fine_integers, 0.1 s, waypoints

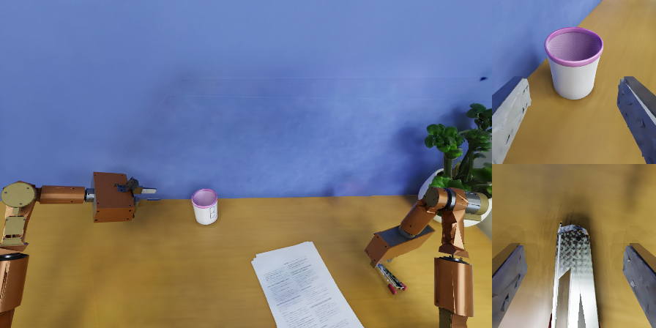R 586 -405 35, 6 3 -100, 34 -94 0, 48. L 699 272 180, 45 -77 -46, -86 -50 1, 42. Base. Camera 208 1 677, 80 0 -61, 0 -100 1
58615,-40525,3461,-30769,-5431,-1006,4767,69926,27163,18006,20066,-11459,12193,4219,0,0,0

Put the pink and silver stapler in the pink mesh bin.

58548,-40575,2717,-30748,-5430,-1157,4756,69908,27155,17927,20068,-11483,12168,4127,0,0,-1
